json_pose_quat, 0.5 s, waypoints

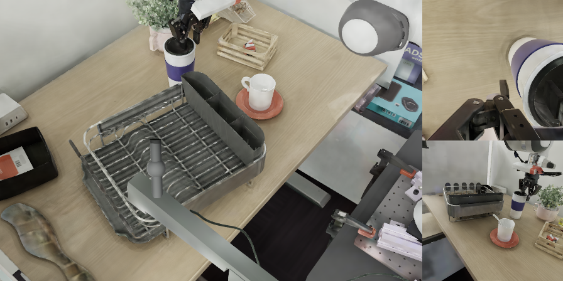R 782 9 150, 0 7 -100, 16 98 7, 42. Camera 102 780 988, 38 -50 -78, -78 -63 2
{"arm": {"position": [0.782, 0.009, 0.150], "rotation": [0.001, -0.082, -0.996, -0.033], "gripper": 0.042}}

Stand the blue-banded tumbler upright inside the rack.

{"arm": {"position": [0.780, 0.009, 0.144], "rotation": [-0.001, -0.082, -0.996, -0.035], "gripper": 0.020}}
